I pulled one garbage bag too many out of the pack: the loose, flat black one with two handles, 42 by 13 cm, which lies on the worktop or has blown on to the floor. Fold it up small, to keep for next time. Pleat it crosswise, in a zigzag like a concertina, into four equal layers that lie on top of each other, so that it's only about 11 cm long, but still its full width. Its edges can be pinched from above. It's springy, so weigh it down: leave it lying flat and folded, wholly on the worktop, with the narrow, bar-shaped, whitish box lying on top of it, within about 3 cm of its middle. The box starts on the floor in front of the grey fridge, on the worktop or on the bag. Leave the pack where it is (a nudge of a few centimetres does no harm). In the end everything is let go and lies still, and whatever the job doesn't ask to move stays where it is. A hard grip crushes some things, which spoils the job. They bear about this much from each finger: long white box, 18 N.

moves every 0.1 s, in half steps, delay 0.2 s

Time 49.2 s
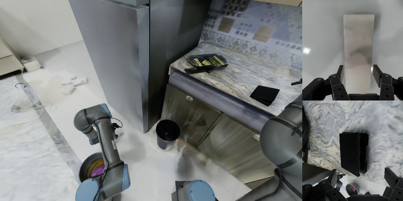C548 R688608362460581543555559440088 L401838405500600500591500458058

L502502501500500500515
L502502504500500500515
L502504504500500500515
L503506502
L503508499
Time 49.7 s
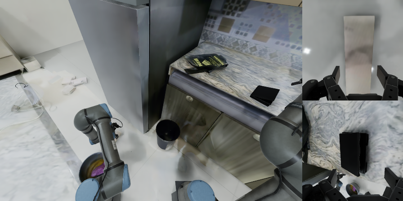C548 R688608362460581543555559440088 L401838406500600500591500458072

L504506500
L504506500
L504506500
L503506499
L502504497
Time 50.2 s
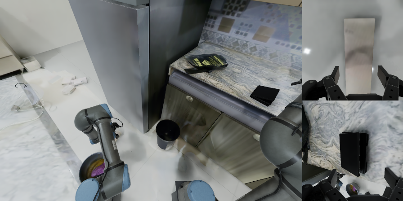C548 R688608362460581543555559440088 L402839407500600500591500458073

L502504497
L500504496
L500504496
L500502496
hold
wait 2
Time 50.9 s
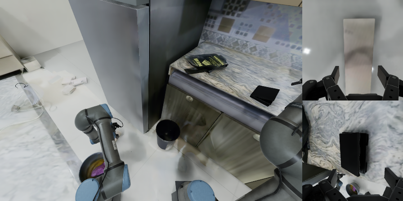C548 R688608362460581543555559440088 L402839407500600500591500458073

hold
L500506500
L500512500
L500516500
L499514502
L501512503
L501512503
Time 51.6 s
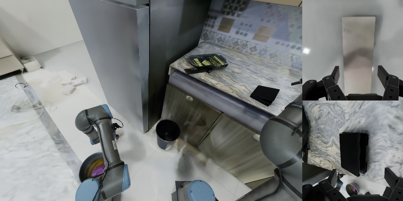C548 R688608362460581543555559440088 L402841406500600500591500458073

L499510502
L500508500
L499508502
L499508502
L501508503
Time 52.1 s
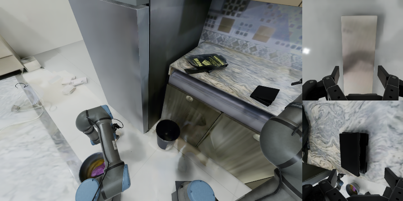C548 R688608362460581543555559440088 L402844406500600500591500458073

L502506501
L501506503
L499504502
L499504502
L500504500
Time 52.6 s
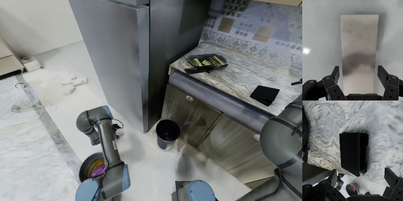C548 R688608362460581543555559440088 L402845406500600500591500458073

L502506501
L501506503
L501506503
L499506502
L500504500
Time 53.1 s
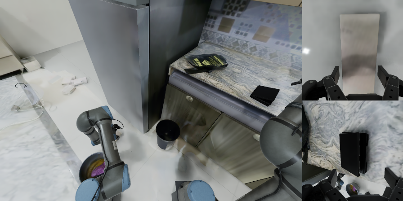C548 R688608362460581543555559440088 L402846406500600500591500458073

L500504500
hold
hold
hold
hold
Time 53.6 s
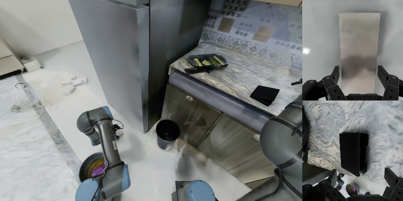C548 R688608362460581543555559440088 L402847406501600500591499458073

L501500503500500500493
L501500503500500500493
L502500501500500500493
hold
hold
hold
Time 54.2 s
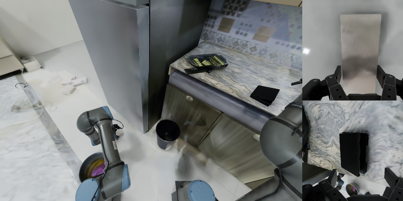C548 R688608362460581543555559440088 L402847406500600500591500458066

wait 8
L498500499500500500490
L498500499500500500490
L499500502500500500490
hold
hold
hold
hold
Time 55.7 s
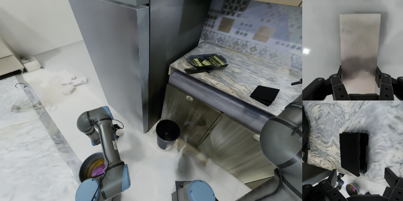C548 R688608362460581543555559440088 L402847406500600500591500458056

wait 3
L502488497
L504476493
L507466492
L503470499
L503482502
L501492503
L501496503
hold
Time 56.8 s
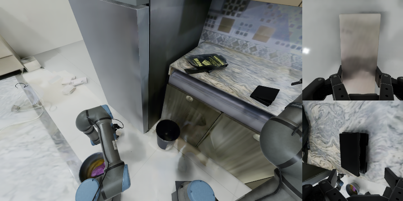C548 R688608362460581543555559440088 L403843405501600500591499458056

L499496502
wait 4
L504500500500498500500
L516502496500492500500
L537504489500484500500
L553504481500476500500
L568506475500468500500
